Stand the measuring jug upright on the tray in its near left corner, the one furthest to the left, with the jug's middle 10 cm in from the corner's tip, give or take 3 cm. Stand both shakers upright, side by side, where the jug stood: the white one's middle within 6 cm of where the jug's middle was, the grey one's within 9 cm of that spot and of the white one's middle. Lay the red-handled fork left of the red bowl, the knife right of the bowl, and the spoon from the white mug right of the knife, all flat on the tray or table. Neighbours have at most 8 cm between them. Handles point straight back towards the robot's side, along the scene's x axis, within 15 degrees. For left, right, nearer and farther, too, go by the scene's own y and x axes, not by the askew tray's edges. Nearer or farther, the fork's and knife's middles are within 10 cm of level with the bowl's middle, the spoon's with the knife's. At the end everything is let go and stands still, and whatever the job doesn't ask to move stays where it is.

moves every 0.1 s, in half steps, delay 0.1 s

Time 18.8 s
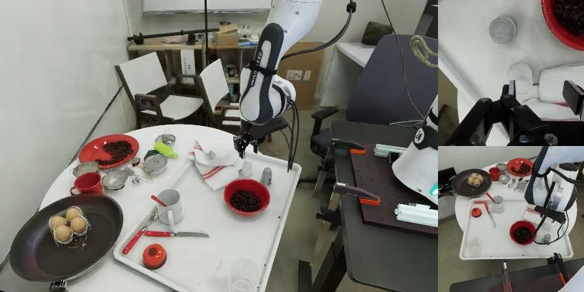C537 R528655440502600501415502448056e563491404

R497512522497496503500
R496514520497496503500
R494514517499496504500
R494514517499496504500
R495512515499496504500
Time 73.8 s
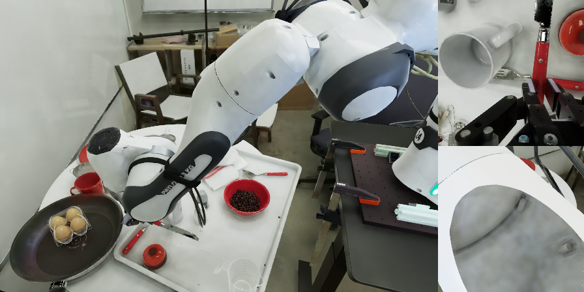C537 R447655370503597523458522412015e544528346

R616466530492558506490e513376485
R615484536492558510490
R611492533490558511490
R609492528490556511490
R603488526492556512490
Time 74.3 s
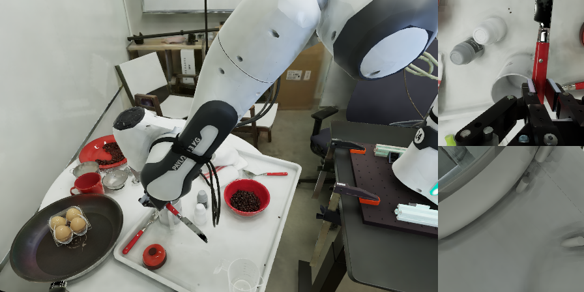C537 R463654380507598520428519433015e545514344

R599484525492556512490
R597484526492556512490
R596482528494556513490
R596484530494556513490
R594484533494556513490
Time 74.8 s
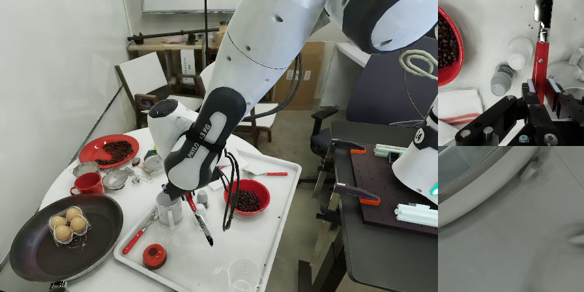C537 R479654387508598515409513462015e546506345

R594484535494558513490
R592484535492558512490
R589484531492558512490
R587484529492556512490
R585484528492556512490
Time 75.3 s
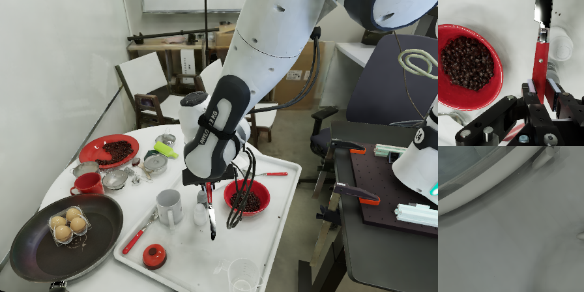C537 R495655396508599512400509496015e547501349

R585484528492556512490
R585482528494558511490
R585482530494558511490
R583482530494558511490
R583482530495556509490
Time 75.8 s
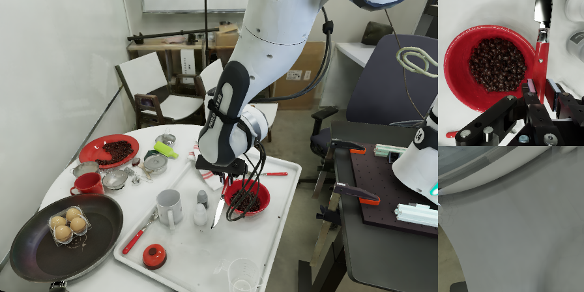C537 R510656405508599507405505532015e548497356

R582482531495556509490
R582482533495556509490
R582482533495558509490
R582482533496558507490
R581482535496558505490
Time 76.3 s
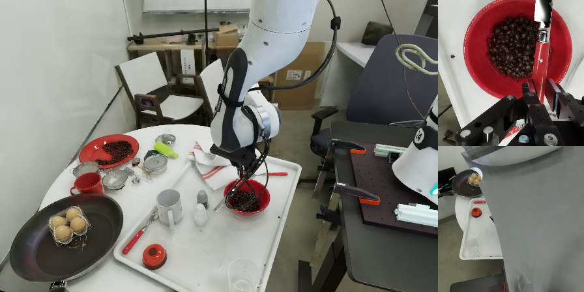C537 R524657413507600502422504563015e549495366

R579482535498556506490
R580482533498556506490e527468572
R580484533498556506490
R582484533497558503490
R580482537497558503490
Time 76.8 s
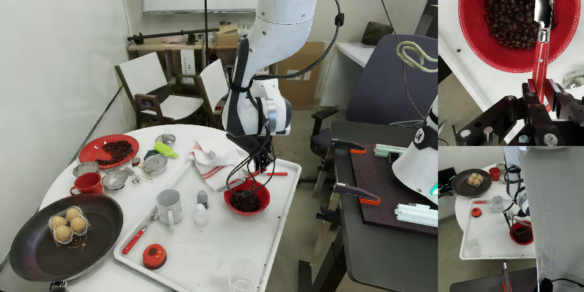C537 R539657422506600498449505586015e551493377

R581482535497558501490
R578482532497558503490
R577494528495556503490
R575506527495554503490
R558532515495542503490
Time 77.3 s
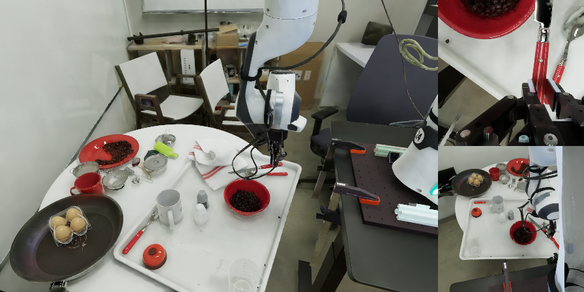C537 R553658431505600496482505598015e553494388

R542558506496532501490
R523582495497518501490
R508590488497508501490
R502580488
R500570494
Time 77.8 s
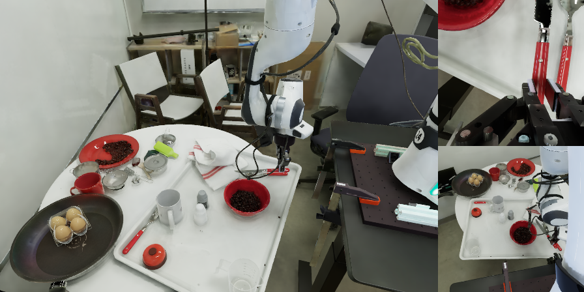C537 R559669431505600492496508600015e553502394

R499556497
R500546500
R500538500
R502528501
R504524499
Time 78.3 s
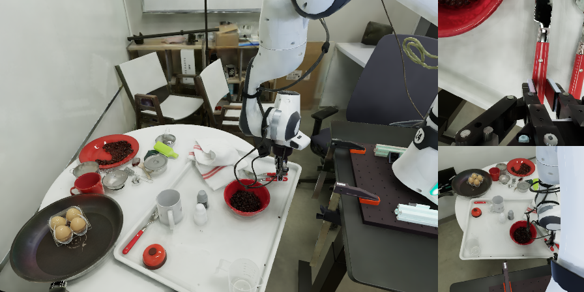C537 R558677430504600491496509600015e551511396

R504520499
R504520499
R507520498
R507518498
R507514498
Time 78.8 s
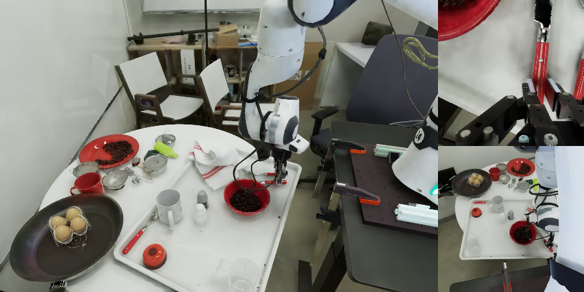C537 R558681430504600491496509600015e551514396

R506508500
R506504500
R506502500
R506502500
R506502500
R506502500
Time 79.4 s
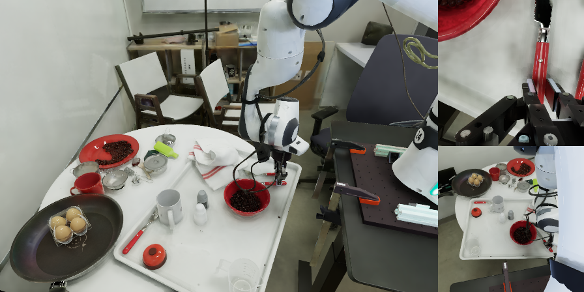C537 R558681430504600492496508600015e551515396

R506502500
R506502500
R506502500
R506502500
R506502500
R506502500
R506502500500498500514
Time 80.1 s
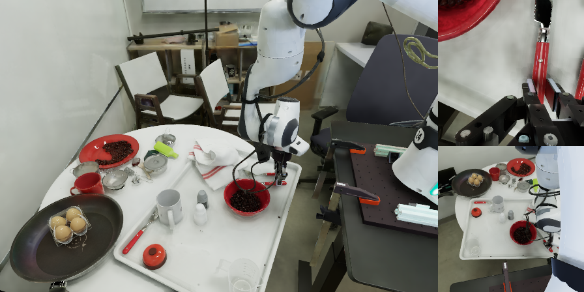C537 R558681430504600493496507600015e551515397

R506502500500498500508
R506502500500498500508
R506500500
R504468499
R500434500
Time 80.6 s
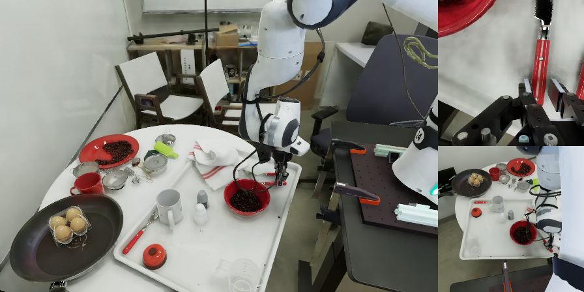C537 R559682430504600493496507600023e552513397

R479406487501496503500
R460384474501490504500
R440392457500482506500
R428410443500478506500
R425432435500476506500
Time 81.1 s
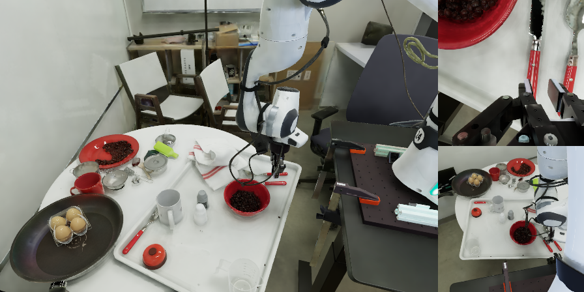C537 R550669429500600495491505599023e552505395

R428450436501474504500
R432462439501472504500
R432468444501472504500
R429472447502474507500
R423472451502474507500
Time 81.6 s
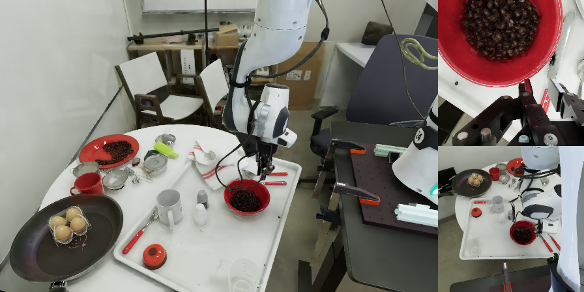C537 R536665419496600495476504597023e551499387

R419474452504474508500
R416476453504474508500
R417476451504474508500
R417478451504474508500
R417478451506474508500
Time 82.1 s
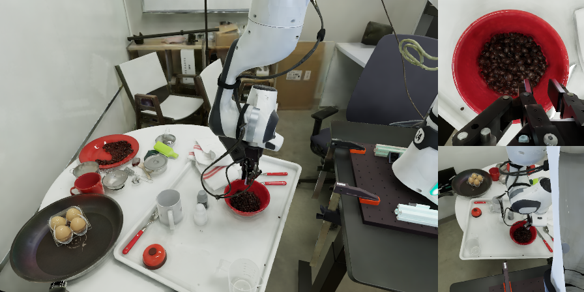C537 R520662411490599496462500593023e550498381

R417478451506474506500
R417480451506474506500
R417482451506474506500
R418482450506476506500
R418486450506478506500
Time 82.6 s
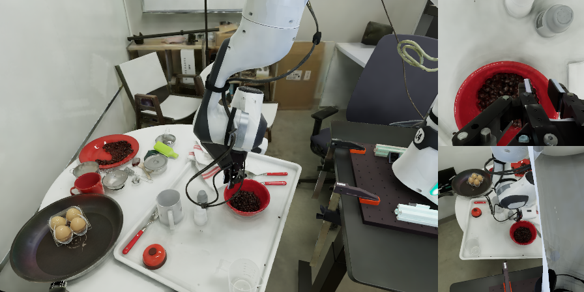C537 R504659403485599497448494585023e548498375

R418488450506478506500
R418490450509478505500
R418494450509478505500
R420496450509478505500
R419498452509480505500
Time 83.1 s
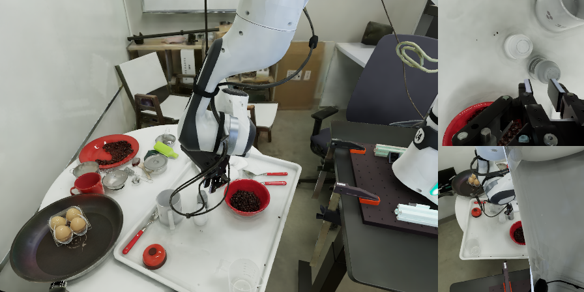C537 R488656394479598498436488576023e547499368

R418498454511480506500
R418498454511480506500
R416498453511480506500
R416498453511480504500
R417498451511478504500
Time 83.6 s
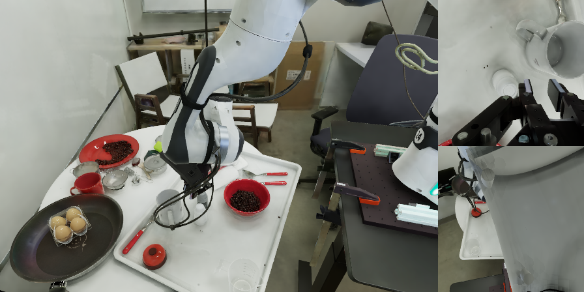C537 R473654387473596500428480566023e546503361

R416500449509478503500
R417500445509478503500
R415504444508478503500
R415506444508478503500
R416516443508478503500
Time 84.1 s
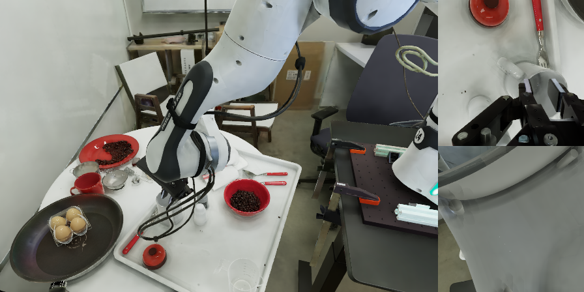C537 R457652380468595503421472554023e544509353

R418526443508478503500
R423544447508480503500
R430558451508482501500
R449552462506488500500
R463558467505490497500
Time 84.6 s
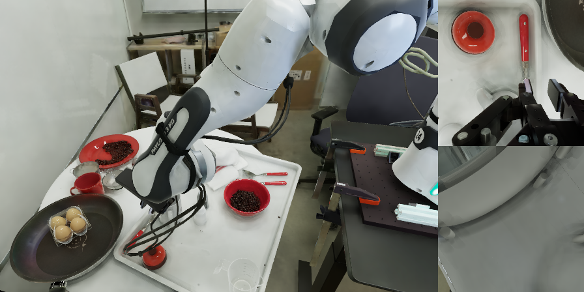C537 R444657373464593504417466544023e544520348

R472556470503492497500
R474554470501492496500
R479546474501494496500
R483540475
R489536475
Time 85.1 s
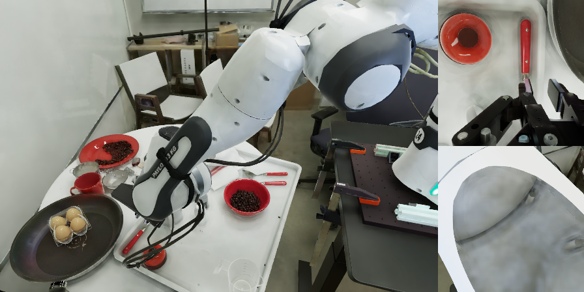C537 R441665372463593504416464540023e544531348

R491532476
R496528475
R496526475
R497526476
R497524476499498496500
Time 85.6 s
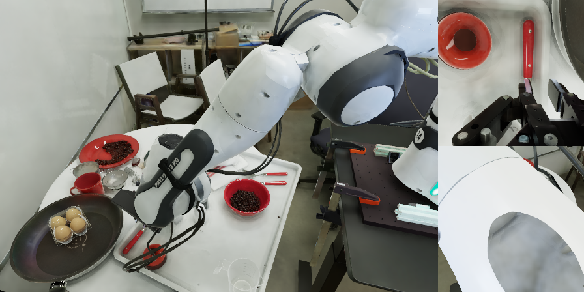C537 R440669372462592504416464540023e544537348

R499518477500498494500
R499514478500498494500
R501508479500498494500
R501506479500498494500
R501506477500498494500
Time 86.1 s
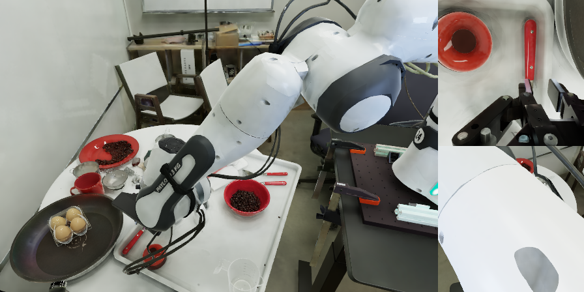C537 R439671372462592504416463540023e545539348

R503506478500498494500
R502504480
R503504486
R503502492
hold
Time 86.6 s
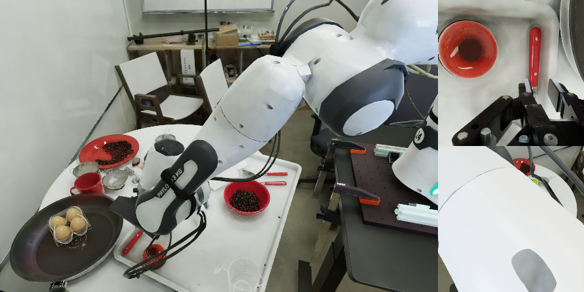C537 R439672369464593504415466539023e545540347

hold
R501498504
hold
hold
hold
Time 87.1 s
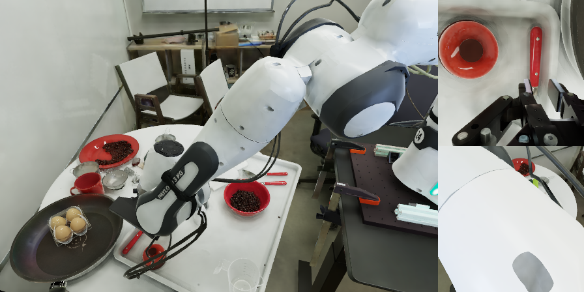C537 R439672369464593504415466539023e545541347

R491514503498498499493
R484526505498496499493
R481528506500496500495
R479534508
R479534506
R478530501
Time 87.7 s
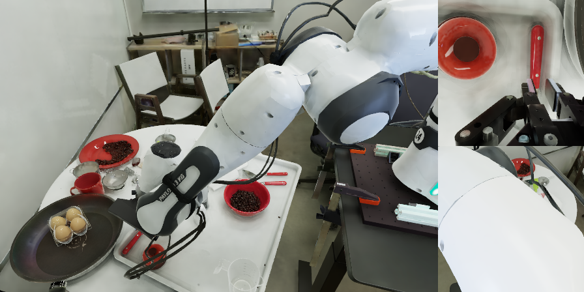C537 R438675370466594504414467538016e546545348

R481528500
R483526501e510546528
R485522501e510538528
R487520502
R487516500496500505500
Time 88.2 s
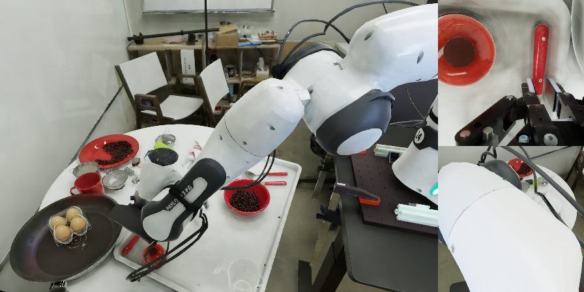C537 R437680371466594505413467537016e548552351

R489514496494498504500
R490512492494498504500
R489510494
R491508495
R491504497
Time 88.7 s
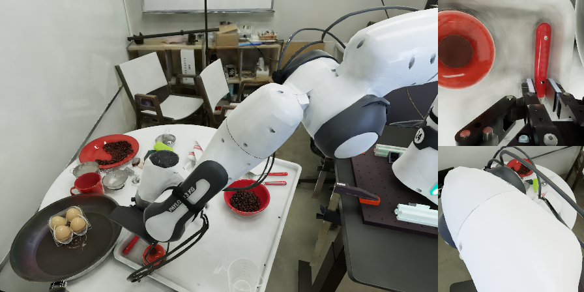C537 R436682371465594504413467537016e548555353

R491502497
R491500497
R491500497
R491500497
R492500497
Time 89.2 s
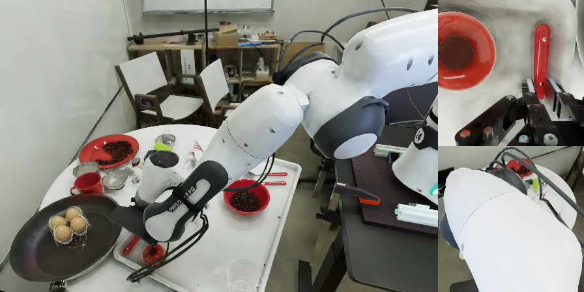C537 R436682370465594503413467537016e549556354

R494500498
hold
hold
hold
hold
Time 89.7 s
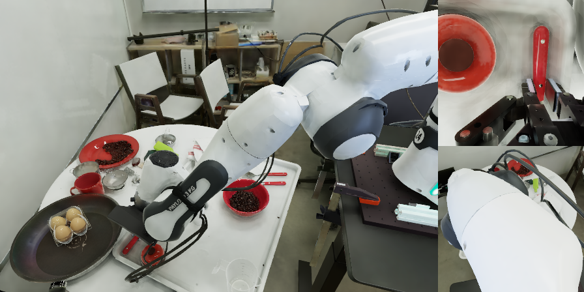C537 R435682370464593502414466538016e549557354

hold
R503500499501498498500
R505500497499496496500
R509500497497492491500
R512502496494488487500
R516502495491486482500
R519502494489486482500
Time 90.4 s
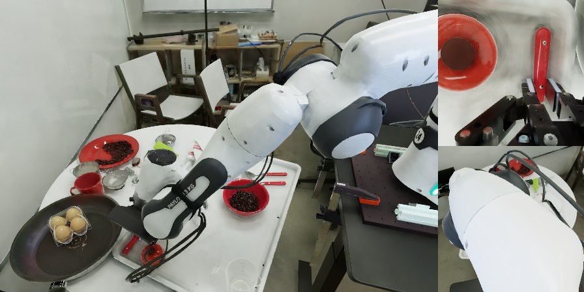C537 R435682370467595499411470535016e549557356

R523502493489486482500
R524502491489484482500
R521502492492488485500
R520502492496492488500
R515500492496496492500
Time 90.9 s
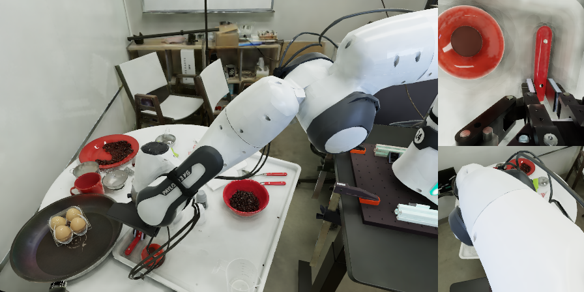C537 R437683370475596492407478530016e549557359

R514500490498496493500e494484504
R513500492498498493500
R513500494497498495500
R513500494497502495500
R513500494
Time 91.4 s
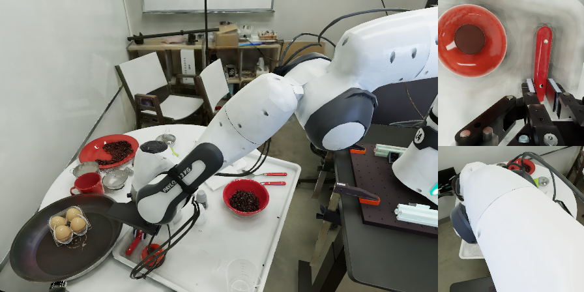C537 R437683369476597491406479528016e549557360

R512500496
R511500497
R509500499
R504500501
hold
